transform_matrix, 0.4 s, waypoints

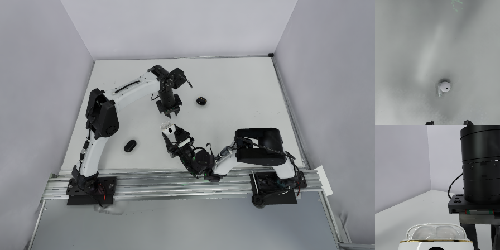R 163 56 188, 81 56 14, 57 -82 -4, 54. L 295 54 106, -8 -11 -99, 34 -94 8, 25. Camera -197 -12 876, 49 0 -87, -3 -100 -2
right matrix: -0.092 0.573 0.814 0.163 -0.118 -0.818 0.563 0.056 0.989 -0.045 0.143 0.188; gripper: 0.054
left matrix: 0.936 0.343 -0.075 0.295 0.335 -0.936 -0.109 0.054 -0.108 0.077 -0.991 0.106; gripper: 0.025

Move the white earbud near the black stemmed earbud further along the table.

right matrix: -0.093 0.574 0.813 0.163 -0.114 -0.818 0.564 0.056 0.989 -0.040 0.142 0.188; gripper: 0.044
left matrix: 0.946 0.299 -0.129 0.280 0.292 -0.954 -0.064 0.042 -0.143 0.023 -0.990 0.082; gripper: 0.029
